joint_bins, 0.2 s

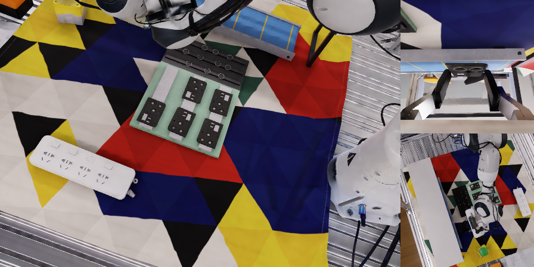R joints 1 43 -17 -99 -58 136 -10, 638 -281 83, 1 -75 -66, 100 0 1, 50. Camera 399 423 743, -1 -49 -87, -94 -30 18

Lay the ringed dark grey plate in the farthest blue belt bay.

115 145 129 157 135 129 111 148
